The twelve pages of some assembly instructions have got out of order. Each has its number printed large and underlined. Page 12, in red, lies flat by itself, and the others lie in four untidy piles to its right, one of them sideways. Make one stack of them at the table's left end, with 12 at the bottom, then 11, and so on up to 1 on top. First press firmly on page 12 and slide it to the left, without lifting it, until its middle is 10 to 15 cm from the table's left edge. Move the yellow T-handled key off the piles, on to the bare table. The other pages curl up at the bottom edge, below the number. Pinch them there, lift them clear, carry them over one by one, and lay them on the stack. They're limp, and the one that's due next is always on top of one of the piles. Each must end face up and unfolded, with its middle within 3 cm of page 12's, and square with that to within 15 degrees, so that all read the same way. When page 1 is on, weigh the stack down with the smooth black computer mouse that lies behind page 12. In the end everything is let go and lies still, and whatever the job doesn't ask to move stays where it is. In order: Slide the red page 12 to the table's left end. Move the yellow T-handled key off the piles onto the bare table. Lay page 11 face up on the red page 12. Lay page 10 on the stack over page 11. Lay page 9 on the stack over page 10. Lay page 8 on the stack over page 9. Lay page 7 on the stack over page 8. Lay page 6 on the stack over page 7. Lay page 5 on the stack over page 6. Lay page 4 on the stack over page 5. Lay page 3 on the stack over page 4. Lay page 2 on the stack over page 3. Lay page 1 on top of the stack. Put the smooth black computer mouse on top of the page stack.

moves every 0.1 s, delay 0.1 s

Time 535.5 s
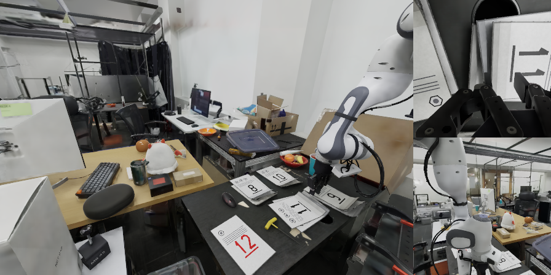C521 R628633414491600497408490463035e648468372

R496529507
R496526507
R497523507
R498521507
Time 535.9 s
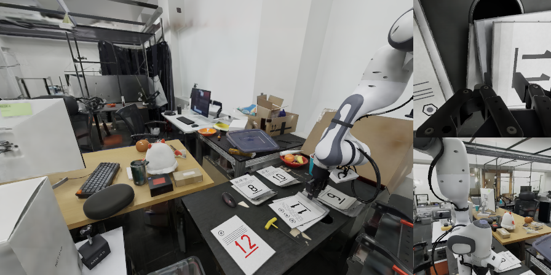C521 R627639414490599496408490463035e648473375

R499521506
R500517506
R500517505
R501517504
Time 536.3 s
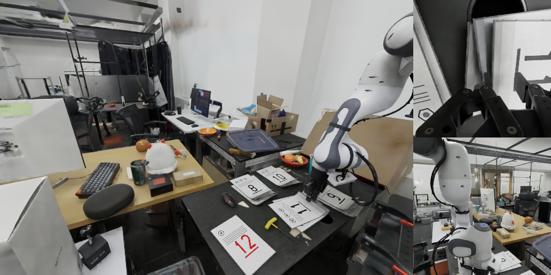C521 R626643414490599496408489463035e647476376

R501514504
R501514504
R501514504
R501514504
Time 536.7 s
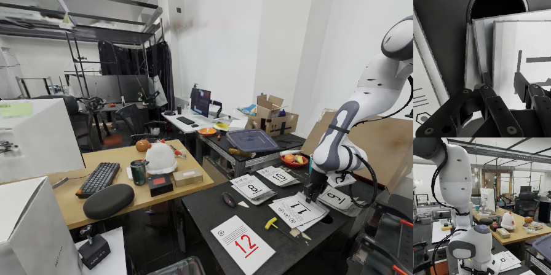C521 R626645414490599496408489463035e647478377

R501513504
R502512504
R502511504
R502510504
